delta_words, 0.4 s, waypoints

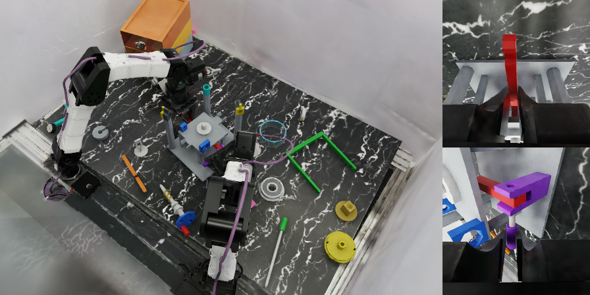R -24 1034 591, -35 70 62, 48 70 -53, 15. L -107 1040 752, 0 100 0, 72 -1 69, 10. Camera 1105, 1 85 53, 100 -1 0

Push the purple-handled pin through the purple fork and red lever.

R right 17 away 19 tipaway 2 cw 2 tipright 3 close 15 L left 1 away 1 close 10
